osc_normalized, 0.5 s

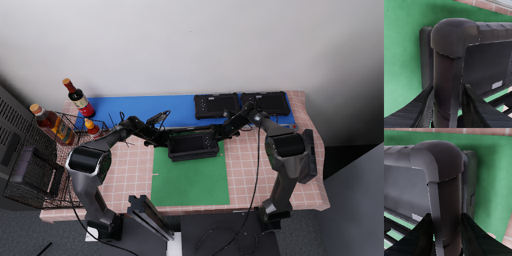R 335 -132 78, -3 56 -83, 4 -83 -56, 25. L 321 80 76, 5 -54 -84, 6 -84 54, 26. Camera -140 -20 965, 51 -1 -86, -5 -100 -2

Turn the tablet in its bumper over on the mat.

[-0.322, -0.052, 0.033, -0.010, 0.007, -0.018, 0.52, -0.311, -0.002, 0.037, 0.013, -0.005, 0.009, 0.51]
